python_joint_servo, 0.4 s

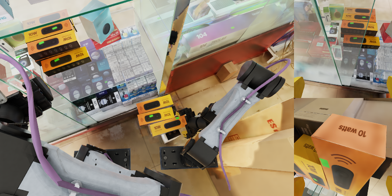R joints -39 150 33 16 -29 26, 170 -195 279, 19 47 -86, -89 -28 -35, 91. L joints 68 39 65 -65 32 25, 146 290 797, 73 41 -54, 48 -88 -2, 93. Camera -1 -1 1137, 35 -2 -94, -4 -100 1
right.servo_j([-0.689, 2.613, 0.581, 0.285, -0.506, 0.457])
right.gripper.move(0.091)
left.servo_j([1.185, 0.678, 1.130, -1.133, 0.554, 0.432])
left.gripper.move(0.093)

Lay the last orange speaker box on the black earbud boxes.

right.servo_j([-0.362, 2.355, 0.437, 0.196, -0.325, 0.553])
right.gripper.move(0.092)
